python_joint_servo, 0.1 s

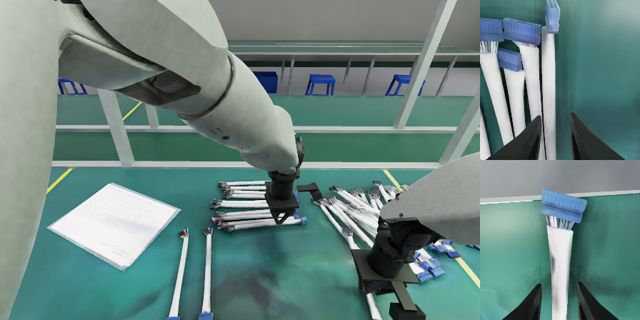R joints 40 -150 -14 124 5 19 30, 430 -225 19, 0 0 -100, 7 100 0, 30. L joints -55 185 29 -82 96 33 38, 618 -49 41, 1 0 -100, -99 -11 -1, 25. Torso joints -520. Base. Camera 151 58 532, 84 0 -54, 0 -100 0
right.servo_j([0.701, -2.618, -0.236, 2.169, 0.083, 0.327, 0.527])
right.gripper.move(0.030)
left.servo_j([-0.957, 3.227, 0.501, -1.437, 1.680, 0.581, 0.662])
left.gripper.move(0.025)
torso.move(-0.520)
base.move(0.000, 0.000, 0.000)

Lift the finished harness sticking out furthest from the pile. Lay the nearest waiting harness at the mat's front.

right.servo_j([0.712, -2.625, -0.235, 2.165, 0.087, 0.319, 0.510])
left.gripper.move(0.026)
